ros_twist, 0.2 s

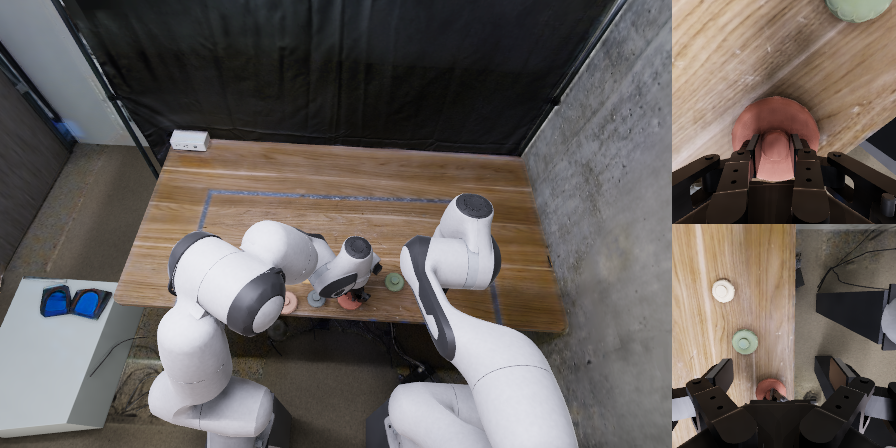R 326 -252 294, 0 0 -100, -100 2 0, 85. L 362 -51 39, 0 0 -100, -64 -77 0, 26. Camera -87 7 1215, 52 0 -86, 4 -100 2

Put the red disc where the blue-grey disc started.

right_twist: {linear: {x: 0.000, y: 0.000, z: 0.000}, angular: {x: 0.00, y: 0.00, z: 0.00}}
right_gripper: {position: 0.085}
left_twist: {linear: {x: -0.006, y: 0.048, z: 0.120}, angular: {x: 0.00, y: 0.00, z: 0.00}}
left_gripper: {position: 0.000}
